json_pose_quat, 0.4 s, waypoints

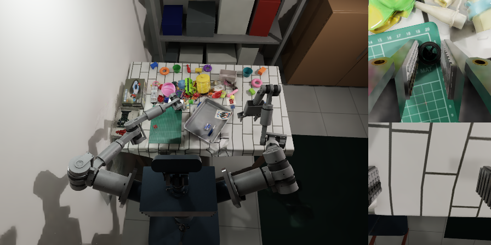R 450 -417 127, -1 0 -100, 2 -100 0, 81. L 609 22 23, 32 -9 -94, -26 -96 0, 20. Camera -200 -37 1321, 47 2 -88, 0 -100 -2
{"right": {"position": [0.450, -0.417, 0.127], "rotation": [0.001, 1.000, 0.011, -0.003], "gripper": 0.081}, "left": {"position": [0.609, 0.022, 0.023], "rotation": [0.023, 0.977, -0.131, 0.168], "gripper": 0.020}}

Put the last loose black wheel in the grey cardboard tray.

{"left": {"position": [0.607, 0.022, 0.038], "rotation": [0.024, 0.977, -0.130, 0.166], "gripper": 0.016}}
